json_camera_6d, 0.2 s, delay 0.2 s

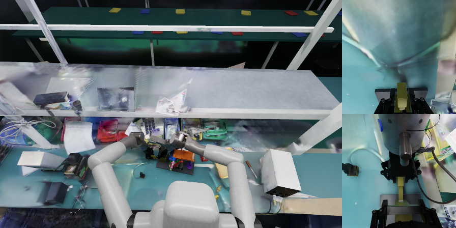R -85 278 1145, -50 47 73, 21 -75 62, 56. L -143 324 1220, 31 65 69, 21 -76 62, 24. Camera 1192, 1 -63 -77
{"right": {"position": [-0.085, 0.278, 1.145], "rotation": [-0.842, -0.465, -0.274, 0.214, -0.753, 0.623], "gripper": 0.056}, "left": {"position": [-0.143, 0.324, 1.220], "rotation": [-0.926, 0.047, 0.375, 0.212, -0.757, 0.618], "gripper": 0.024}}

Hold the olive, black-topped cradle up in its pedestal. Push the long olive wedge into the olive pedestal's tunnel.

{"right": {"position": [-0.084, 0.281, 1.150], "rotation": [-0.849, -0.453, -0.272, 0.208, -0.759, 0.617], "gripper": 0.070}, "left": {"position": [-0.167, 0.302, 1.195], "rotation": [-0.926, 0.047, 0.376, 0.213, -0.757, 0.618], "gripper": 0.024}}
